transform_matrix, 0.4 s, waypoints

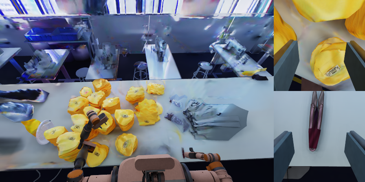R 250 -422 84, 34 8 -94, -2 -100 -9, 47. L 449 351 321, 16 -9 -98, 58 -80 17, 42. Camera -68 76 1349, 67 -3 -74, -4 -100 0
right matrix: 0.940 -0.021 0.341 0.250 -0.050 -0.996 0.076 -0.422 0.338 -0.089 -0.937 0.084; gripper: 0.047
left matrix: 0.801 0.576 0.163 0.449 0.593 -0.800 -0.090 0.351 0.079 0.169 -0.983 0.321; gripper: 0.042

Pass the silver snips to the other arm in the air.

right matrix: 0.939 -0.042 0.340 0.250 -0.070 -0.995 0.072 -0.414 0.336 -0.092 -0.938 0.087
left matrix: 0.800 0.577 0.162 0.449 0.594 -0.799 -0.088 0.351 0.079 0.167 -0.983 0.321
